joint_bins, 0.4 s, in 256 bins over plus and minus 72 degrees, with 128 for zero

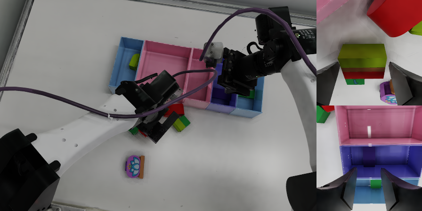R joints 15 132 125 -75 -28 -72, 443 -134 118, 0 48 -88, 100 -2 -1, 44. L joints -36 118 82 -45 -1 -4, 307 82 26, 13 -8 -99, -53 -85 0, 88. Camera 187 21 746, 25 4 -97, 17 -99 0

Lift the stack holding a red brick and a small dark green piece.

128 128 128 128 128 128 125 128 128 128 129 128 128 136
